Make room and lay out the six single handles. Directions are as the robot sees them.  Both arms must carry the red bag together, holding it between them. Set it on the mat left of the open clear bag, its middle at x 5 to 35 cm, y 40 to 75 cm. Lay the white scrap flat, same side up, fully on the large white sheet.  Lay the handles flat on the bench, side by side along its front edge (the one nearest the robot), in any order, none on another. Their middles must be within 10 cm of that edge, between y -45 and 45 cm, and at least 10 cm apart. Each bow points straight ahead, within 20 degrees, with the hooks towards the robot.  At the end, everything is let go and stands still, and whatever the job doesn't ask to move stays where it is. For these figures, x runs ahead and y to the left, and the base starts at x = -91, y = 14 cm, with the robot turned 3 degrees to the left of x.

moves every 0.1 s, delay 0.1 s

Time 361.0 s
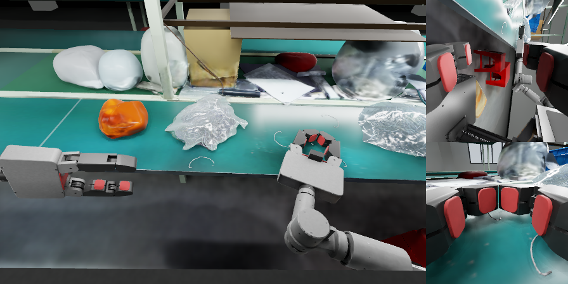C545 R602634393545505589589501455002e615622268 L436631340593533518534406501106e340603254 E500546

R500482500e500482500 L500482501e500482502
R500481500e500482500 L500482500e500482502
R500482500e500482500 L500482500e500481502
R500482500e500481500 L500481500e500481502
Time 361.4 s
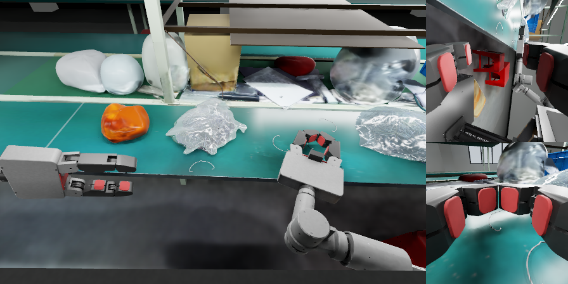C546 R602635392545505589589501455002e615624267 L436632340593533519533406501106e341605252 E500546

R500482500e500482500 L500481500e500481502
R500482500e500482500 L500482500e500482502
R500482500e500482500 L500482500e500482502
R500482500e500482500 L500482500e500481502
